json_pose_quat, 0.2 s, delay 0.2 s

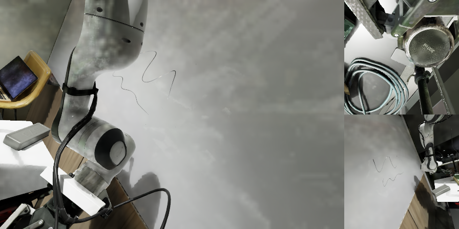R 257 -274 41, -74 -35 -58, 43 -90 0, 63. Camera 146 -447 510, 84 49 -25, 54 -65 53
{"arm": {"position": [0.257, -0.274, 0.041], "rotation": [0.101, 0.866, 0.194, -0.449], "gripper": 0.063}}

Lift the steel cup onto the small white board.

{"arm": {"position": [0.275, -0.257, 0.118], "rotation": [0.048, 0.904, 0.272, -0.326], "gripper": 0.023}}
